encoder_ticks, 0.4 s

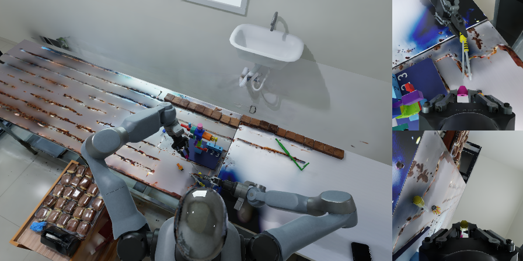R joints -151 -27 75 118 -48 -9 35, 374 2 92, 35 93 -9, -32 20 93, 14. L joints 119 62 -74 -80 -51 -23 69, 471 84 102, -24 -33 -91, -65 76 -10, 20. Camera -125 12 1229, 56 2 -83, 7 -100 2
334,1739,2896,3390,1496,1941,2445,14,3397,2759,1210,1140,1466,1785,2833,20

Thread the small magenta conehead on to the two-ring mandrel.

393,1812,2882,3411,1510,2029,2406,0,3396,2760,1212,1138,1464,1784,2832,7
